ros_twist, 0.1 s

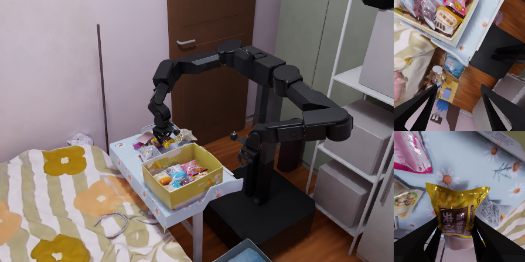R 469 -171 91, 1 0 -100, 93 37 1, 49. L 307 299 198, 12 -23 -97, -88 -47 0, 84. Camera 1211 1250 1241, -46 -68 -56, -83 56 0

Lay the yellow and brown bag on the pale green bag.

right_twist: {linear: {x: 0.003, y: 0.003, z: 0.004}, angular: {x: 0.00, y: 0.00, z: 0.00}}
right_gripper: {position: 0.048}
left_twist: {linear: {x: 0.000, y: 0.000, z: 0.000}, angular: {x: 0.00, y: 0.00, z: 0.00}}
left_gripper: {position: 0.085}
